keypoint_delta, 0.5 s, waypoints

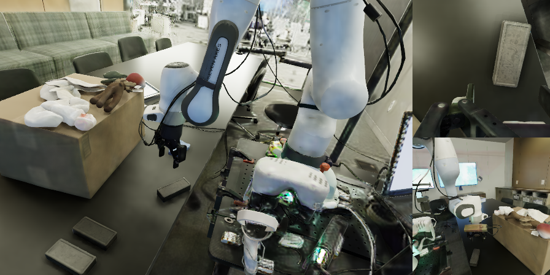R -59 519 635, 0 100 -1, 73 0 -69, 78. Camera 666, 8 53 84, 99 -15 0

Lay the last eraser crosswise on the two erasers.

R532579489512500504491500497
